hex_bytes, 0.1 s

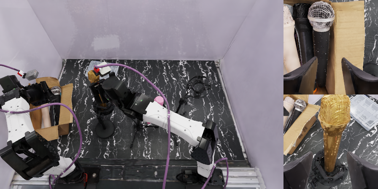R -174 595 393, -65 33 68, 74 10 66, 61. L -451 710 415, 8 73 68, 95 -25 16, 43. Camera 899, 1 85 53, 100 -1 0

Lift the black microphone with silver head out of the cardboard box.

8058207878528087F62A77FC8068007FD8017F3834
